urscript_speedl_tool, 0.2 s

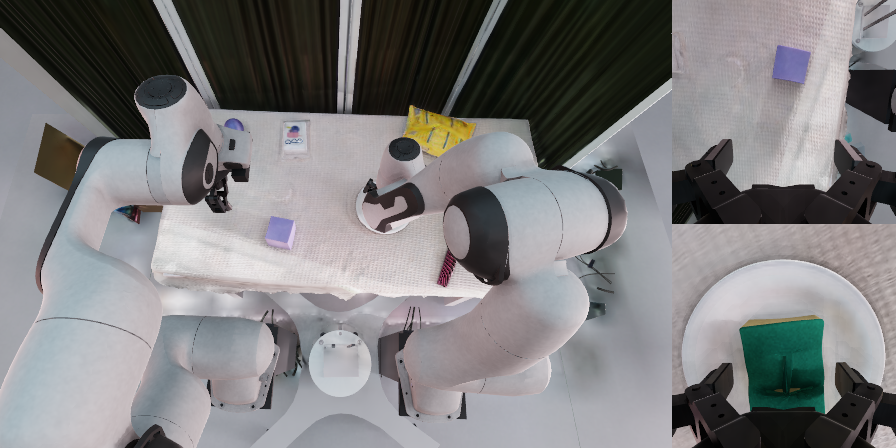R 155 1035 424, 0 100 0, 87 0 -49, 85. L -231 743 345, 2 100 2, -2 2 -100, 85. Camera 1060, 1 94 33, 100 -1 0

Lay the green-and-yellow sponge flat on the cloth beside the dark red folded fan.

speedl(in_tool([0.001, -0.001, 0.001, 0.00, 0.00, 0.00]), a=5) # right
rq_move(0) # right
speedl(in_tool([0.000, 0.000, 0.000, 0.00, 0.00, 0.00]), a=5) # left
rq_move(0) # left
